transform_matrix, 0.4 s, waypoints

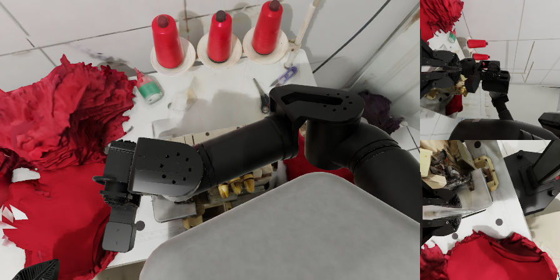R 279 147 128, 3 -1 -100, 31 95 0, 15. L 148 291 324, 64 -76 -9, -77 -64 0, 0. Camera 148 31 856, 29 -6 -95, -19 -98 0
right matrix: -0.951 0.307 0.033 0.279 0.307 0.952 -0.006 0.147 -0.034 0.005 -0.999 0.128; gripper: 0.015
left matrix: 0.052 -0.766 0.641 0.148 -0.068 -0.643 -0.763 0.291 0.996 -0.004 -0.085 0.324; gripper: 0.000

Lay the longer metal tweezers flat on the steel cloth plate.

right matrix: -0.968 0.252 -0.017 0.257 0.233 0.919 0.319 0.188 0.096 0.304 -0.948 0.180
left matrix: 0.052 -0.765 0.641 0.149 -0.069 -0.643 -0.762 0.291 0.996 -0.005 -0.086 0.324
